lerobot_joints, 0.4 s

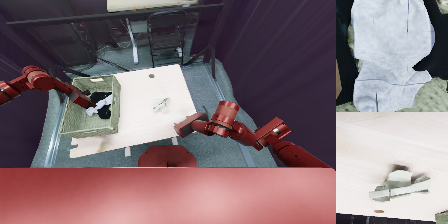R joints 137 -84 -142 -115 30 107 -143, 301 -80 121, 44 27 -86, -53 85 0, 69. L joints 24 36 -9 -92 -79 69 5, 440 472 87, 11 -16 -98, -68 -74 4, 62. Base. Head 0 64. Camera 80 -2 701, 43 0 -90, 0 -100 0
{"right_j1.pos": 137.0, "right_j2.pos": -84.4, "right_j3.pos": -141.7, "right_j4.pos": -114.9, "right_j5.pos": 30.1, "right_j6.pos": 107.4, "right_j7.pos": -143.4, "right_grip.pos": 93, "left_j1.pos": 24.0, "left_j2.pos": 35.6, "left_j3.pos": -8.9, "left_j4.pos": -92.2, "left_j5.pos": -79.3, "left_j6.pos": 68.9, "left_j7.pos": 5.3, "left_grip.pos": 84, "forward.pos": 0.0, "left.pos": 0.0, "turn_left.pos": 0.0, "pan.pos": 0.0, "tilt.pos": 64.2}

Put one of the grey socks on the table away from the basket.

{"right_j1.pos": 137.0, "right_j2.pos": -84.4, "right_j3.pos": -141.7, "right_j4.pos": -114.9, "right_j5.pos": 30.1, "right_j6.pos": 107.4, "right_j7.pos": -143.4, "right_grip.pos": 93, "left_j1.pos": 26.0, "left_j2.pos": 36.5, "left_j3.pos": -8.9, "left_j4.pos": -95.7, "left_j5.pos": -72.6, "left_j6.pos": 70.6, "left_j7.pos": 0.3, "left_grip.pos": 85, "forward.pos": 0.0, "left.pos": 0.0, "turn_left.pos": 0.0, "pan.pos": 0.0, "tilt.pos": 64.1}
